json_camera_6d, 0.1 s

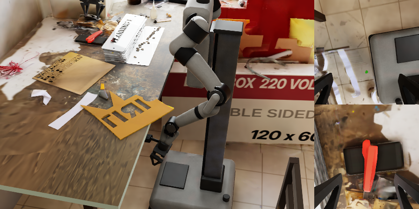R -352 -482 2110, -13 95 29, -92 -23 31, 71. L 3 270 1981, -28 70 66, 39 -55 74, 90. Base. Camera 1037, 0 -80 -60
{"right": {"position": [-0.352, -0.482, 2.110], "rotation": [-0.363, 0.224, -0.905, -0.922, -0.225, 0.314], "gripper": 0.071}, "left": {"position": [0.003, 0.270, 1.981], "rotation": [-0.877, -0.464, 0.122, 0.393, -0.548, 0.739], "gripper": 0.090}, "base": [0.000, 0.000, 0.000]}

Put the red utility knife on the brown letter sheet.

{"right": {"position": [-0.355, -0.473, 2.121], "rotation": [-0.360, 0.232, -0.904, -0.922, -0.236, 0.307], "gripper": 0.072}, "left": {"position": [0.003, 0.270, 1.981], "rotation": [-0.877, -0.464, 0.121, 0.392, -0.548, 0.739], "gripper": 0.090}, "base": [0.000, 0.000, 0.000]}
